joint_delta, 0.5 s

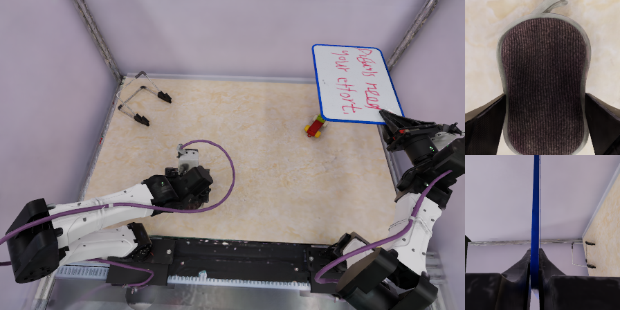R joints -38 54 40 14 -50 91, 314 -356 339, 98 21 -2, -2 2 -100, 3. L joints -54 63 34 -35 -32 -47, 186 168 78, 63 2 -78, 1 -100 -2, 81. Camera -113 16 861, 49 2 -87, 5 -100 0

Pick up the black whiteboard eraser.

R538527483523458474497 L634464541522623598488
